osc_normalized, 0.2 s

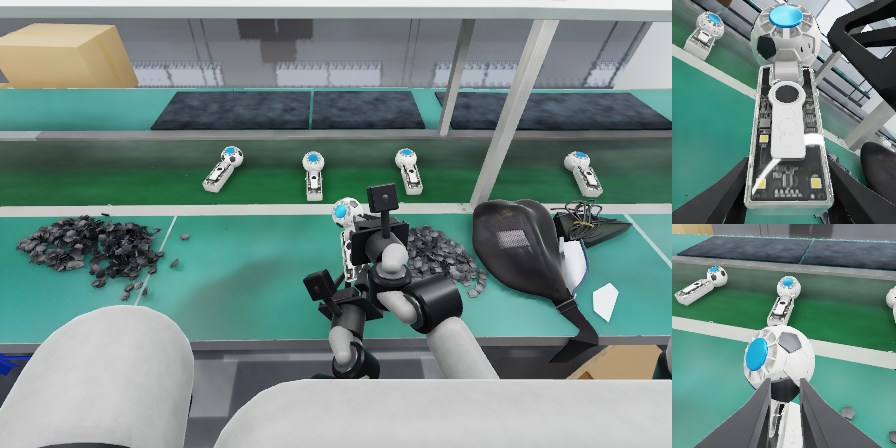R 507 10 170, 92 30 -26, 30 -95 -4, 17. L 445 16 88, 98 -18 -1, -14 -79 59, 45. Base. Camera 61 60 615, 70 0 -72, 0 -100 1

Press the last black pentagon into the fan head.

[0.019, -0.001, 0.016, 0.014, -0.008, -0.015, 0.90, 0.003, -0.003, 0.004, 0.004, -0.009, -0.005, 1.00, 0.000, 0.000, 0.000]
